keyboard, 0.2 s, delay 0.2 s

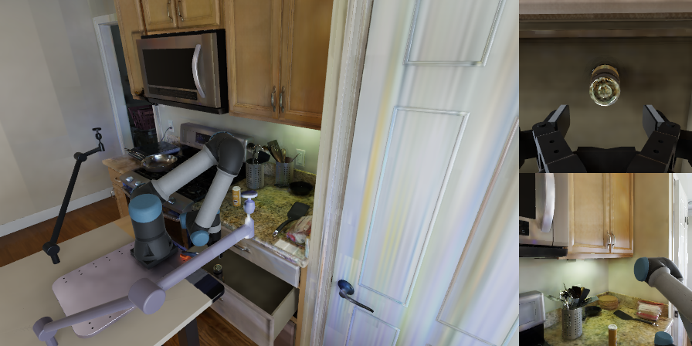R -237 958 1113, 0 100 0, -78 0 62, 68. Camera 790, 0 40 92, 100 0 0

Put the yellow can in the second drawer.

> r46
